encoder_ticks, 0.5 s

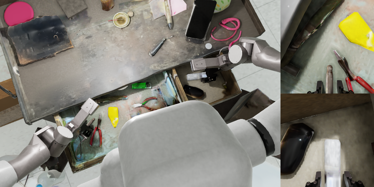R joints 37 75 -90 -90 22 6 29, 268 -336 -88, 9 33 -94, 97 -26 0, 40. L joints -55 65 115 -113 -53 28 9, 246 202 -72, 18 -30 -94, -86 -50 0, 27. Camera 65 40 1050, 20 -8 -98, -37 -93 0
2473,2901,1023,1020,2298,2113,2377,40,1424,2785,3362,767,1442,2367,2147,27

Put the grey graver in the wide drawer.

2490,2945,1034,962,2300,2134,2398,42,1402,2827,3359,712,1443,2395,2143,28
